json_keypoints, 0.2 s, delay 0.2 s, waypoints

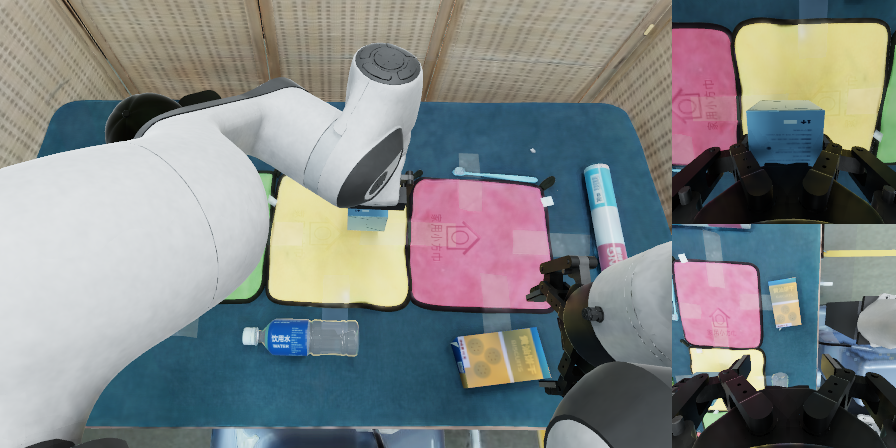R 327 -244 303, 0 0 -100, -100 0 0, 85. L 581 -60 115, -1 0 -100, 1 100 0, 68. Camera 276 -18 746, 38 2 -93, 4 -100 -1
{"right": {"points": [326.5, -244.2, 423.0, 379.3, -243.8, 303.1, 274.4, -244.2, 302.8]}, "left": {"points": [582.2, -59.3, 234.6, 582.0, -15.8, 114.5, 580.9, -103.6, 114.7]}}

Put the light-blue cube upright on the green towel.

{"left": {"points": [582.2, -53.2, 233.9, 582.5, -9.2, 114.0, 581.6, -96.8, 113.9]}}
